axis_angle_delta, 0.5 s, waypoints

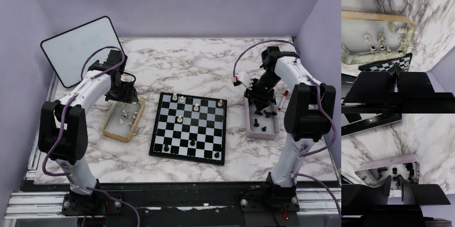R 360 -320 59, -2 21 -98, 94 -32 -9, 29. L 366 171 95, 24 -11 -96, 94 -22 26, 0. Camera -169 45 953, 48 -1 -88, -2 -100 1

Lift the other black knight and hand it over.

right position: 0.0 -0.2 -0.5; rotation: -0.90 -0.26 -0.34 1.5; gripper: 2.9
left position: 0.0 0.0 0.0
